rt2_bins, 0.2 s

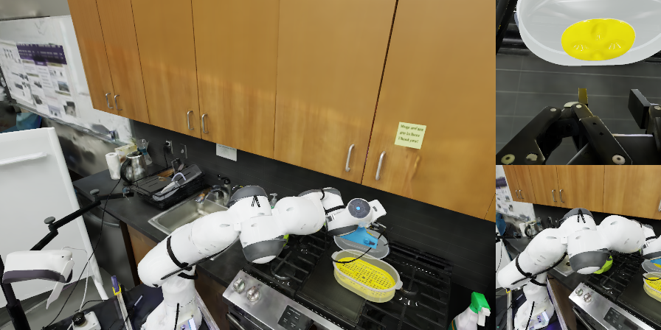R 790 -195 386, 69 29 -66, -39 92 0, 47. Camera -210 -722 1145, 52 74 -42, 82 -58 0

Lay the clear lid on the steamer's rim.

0 133 128 123 126 130 130 122
